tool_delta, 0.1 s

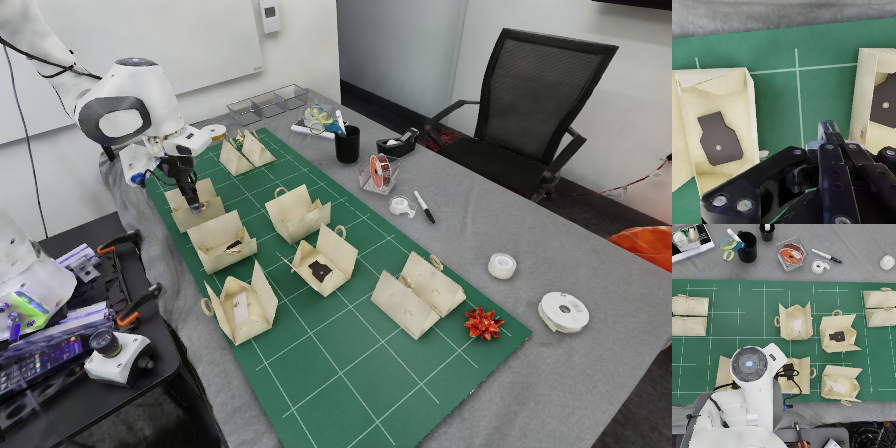R -378 530 657, -1 100 -2, -50 1 87, 0. Camera 627, -4 68 74, 100 5 0

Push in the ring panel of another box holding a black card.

R497536497498498502500
